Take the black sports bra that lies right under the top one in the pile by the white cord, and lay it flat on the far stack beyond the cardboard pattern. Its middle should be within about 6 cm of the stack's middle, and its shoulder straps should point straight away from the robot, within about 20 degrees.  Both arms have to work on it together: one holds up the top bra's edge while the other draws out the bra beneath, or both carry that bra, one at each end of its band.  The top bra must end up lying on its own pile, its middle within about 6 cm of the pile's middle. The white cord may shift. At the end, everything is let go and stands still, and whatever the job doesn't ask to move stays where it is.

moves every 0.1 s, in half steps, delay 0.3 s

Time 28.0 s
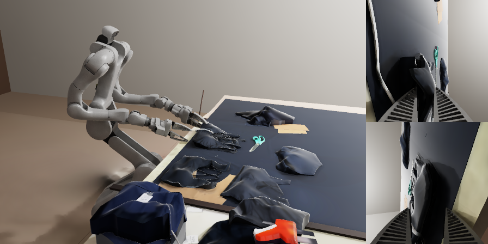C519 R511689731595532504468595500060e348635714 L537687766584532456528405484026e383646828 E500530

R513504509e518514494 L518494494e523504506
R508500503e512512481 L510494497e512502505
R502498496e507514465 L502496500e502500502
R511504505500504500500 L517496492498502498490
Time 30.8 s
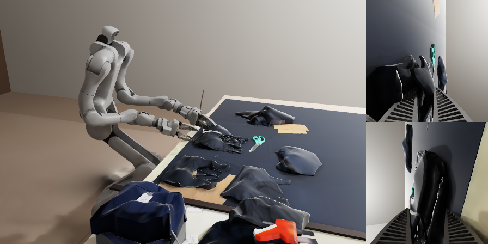C519 R521691736596528495473596503060e364644708 L548688762583530452525405484025e395648828 E500530

R497506494 L465512511
R497506494 L484500503500500500490
R497506494 L496490500498500498490
R497506494 L500490498
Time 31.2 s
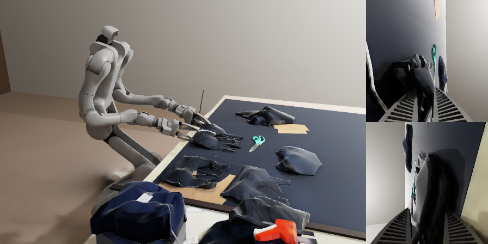C519 R521691736596528495473596503059e364645708 L540687765583530453526405484025e389647830 E500530

R497506494 L508490495498500496490
R497506494 L515488493
R497506494 L517488492497500494490
R497506494 L515488493
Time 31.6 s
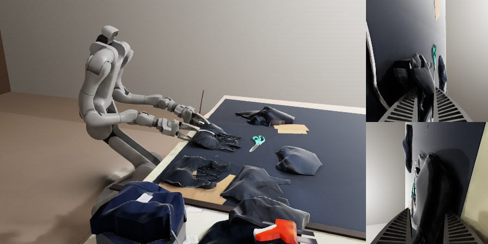C519 R521691736596528495473596503059e364645708 L540687765583529452525404484025e388646830 E500530

R497506494 L514492495
R498506496 L514492495498500496490
R498506496 L514494495
R497506494 L512492495500500496490
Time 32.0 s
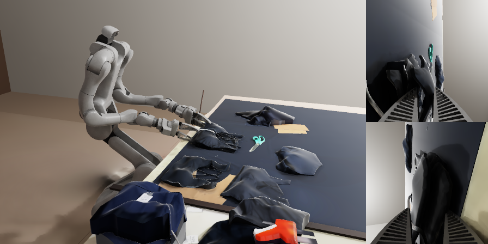C519 R521691736596528495473596503059e364645708 L543685764583527452523404486025e390647830 E500530

R498504496 L510492495
R498504496 L506494497
R498504496 L504496498
R498504496 L502496498
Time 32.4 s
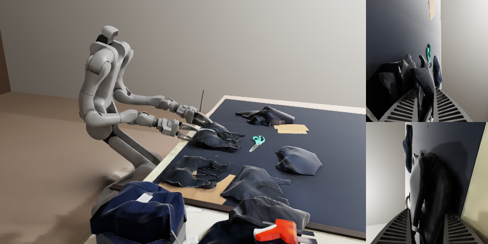C519 R521691735596528495473596503059e364645708 L544684763584525451521403486025e391647830 E500530

R498504496 L502496500
R498504496 L504496500
R498504496 L502496500
R498504496
R498504498
R498504498
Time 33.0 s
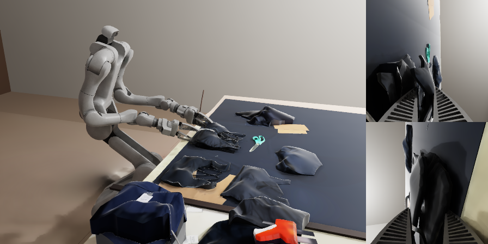C519 R521691735596528495473596502059e364645708 L545684763584525452521403486025e392647830 E500530

R498504496
R498504496
R498504496
R498504496
R498510496500502500460
R498518498500502500460
R498512502500500500460
R500504502500500498482
R498504502500500498486
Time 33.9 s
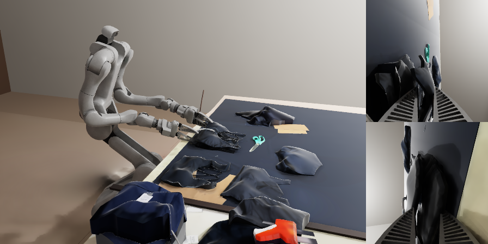C519 R520694735596529494472596503018e364645708 L545684763584525452521403486025e392647830 E500530

R498504502500500500487e504502496 Le500500500
R496506502500500500487
R496506502500500500487
R496508502
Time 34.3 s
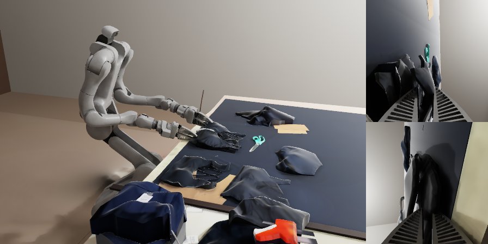C519 R520694735596527494473596503014e364645708 L545684763584525452521403486025e392647830 E500530

R496500500504500498490 L500502500
R496492496509502493490 L500502500498500500490
R493484491511502487490 L500502500496498502490
R491480485511502485490
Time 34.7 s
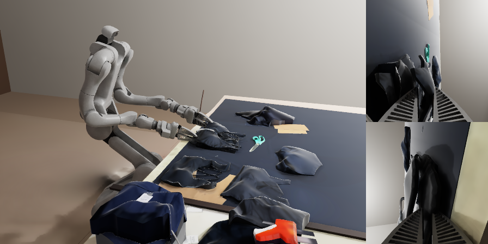C519 R520695735596526494474596504013e364645708 L545684763584525452521403486025e392647829 E500530

R493486465503500490490 L500502502494498503490
R495490444497498492490 L500502504494498503490
R494490432495498494490 L500504504494498505490
R492490430494498497490 L500502502494500505490
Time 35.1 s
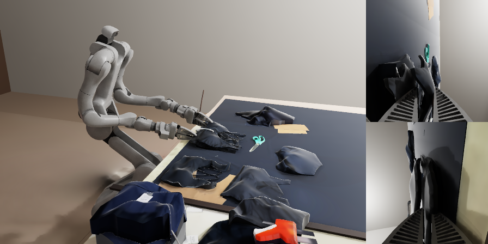C519 R520692730598519493482598510011e362644705 L545684762584524452521403488025e391647829 E500530

R491488445494496497491 L498502500
R485486445494496497491 L498500500494500499490
R477486442492496497491 L498498500492498497490
R475486446492496499491 L496498500491498495490
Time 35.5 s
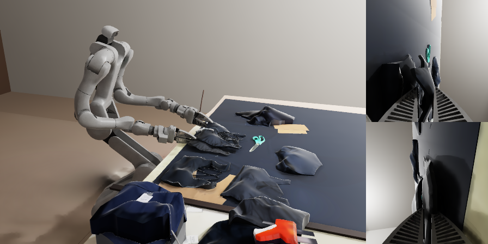C519 R519691716598516493484599506010e359643697 L545684763584525451523403491025e391648829 E500530

R473488448492496499491 L496500500491500495490
R473486444492496499491 L496504500489500493490
R470486440492496499491 L494502503489500491490
R481490470 L498500500493500495490
